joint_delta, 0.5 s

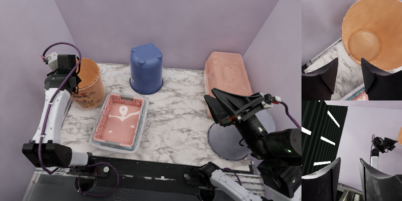R joints 39 39 86 -30 4 88, 124 -172 584, 78 55 28, 23 16 -96, 38. L joints 5 79 88 -53 -36 -32, 331 421 311, 53 64 -56, 78 -62 3, 49. Camera -137 -14 939, 54 3 -84, 8 -100 2

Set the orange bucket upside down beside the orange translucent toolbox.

R500500500500500500499 L514524524479476494501
